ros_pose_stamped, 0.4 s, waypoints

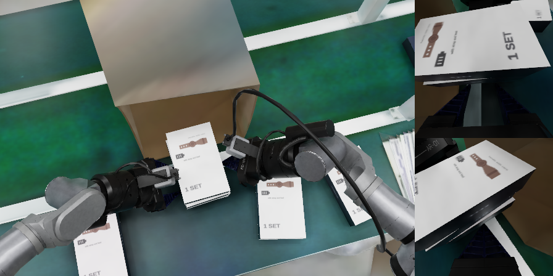R 398 -120 28, 29 68 -67, 87 -47 -10, 0. L 385 12 27, 10 -71 -70, -99 -1 -14, 60. Camera 183 -20 984, 29 -8 -95, -25 -97 0
right_pose: {position: {x: 0.3975, y: -0.1196, z: 0.0284}, orientation: {x: -0.796, y: -0.451, z: -0.323, w: 0.243}}
right_gripper: {position: 0.0000}
left_pose: {position: {x: 0.3851, y: 0.0118, z: 0.0273}, orientation: {x: 0.636, y: -0.666, z: 0.318, w: 0.226}}
left_gripper: {position: 0.0596}

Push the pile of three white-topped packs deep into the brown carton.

right_pose: {position: {x: 0.3961, y: -0.1299, z: 0.0305}, orientation: {x: -0.796, y: -0.451, z: -0.322, w: 0.241}}
left_pose: {position: {x: 0.3839, y: 0.0205, z: 0.0304}, orientation: {x: 0.635, y: -0.666, z: 0.318, w: 0.226}}
left_gripper: {position: 0.0603}
